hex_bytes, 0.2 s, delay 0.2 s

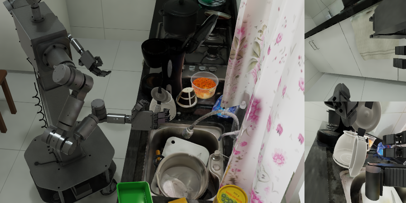R 13 1374 1403, 32 27 91, -83 -38 41, 76, tips -59 -49 146, -81 -136 145, -57 -157 143, -5 -90 64. L -376 1686 2194, 51 47 72, 78 9 -62, 122, tips -62 50 146, -92 188 127, -71 214 122, -11 105 32. Base. Head -40 50. Camera 1516, 0 68 73, 100 0 0

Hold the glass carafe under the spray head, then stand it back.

8817BE8367EF7F081D5F780080080080080080080080080080080080080080080080080080009F800800800800800800800800800800800800800800800800800
